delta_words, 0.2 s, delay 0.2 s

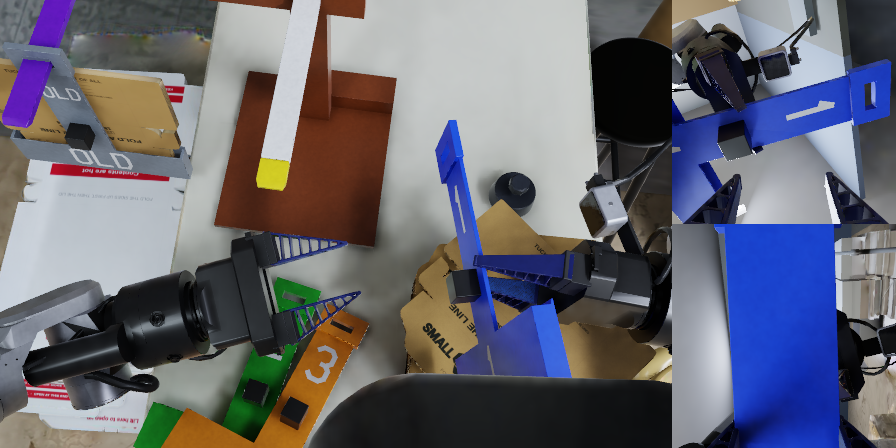R 133 605 184, -97 -7 23, -7 100 -1, 54. L 9 638 194, 96 -12 24, -26 -21 94, 49. Camera 891, 0 93 36, 100 0 0

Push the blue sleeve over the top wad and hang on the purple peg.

R right 0 close 19 L right 37 up 14 near 17 tipnear 5 cw 5 tipright 6 open 1
